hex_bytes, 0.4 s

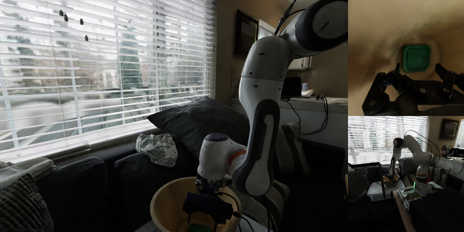R 87 512 515, -13 99 4, -95 -13 28, 87. Camera 376, 0 20 98, 100 2 0

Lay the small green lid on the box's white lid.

80F7F88AC7E98137E3000
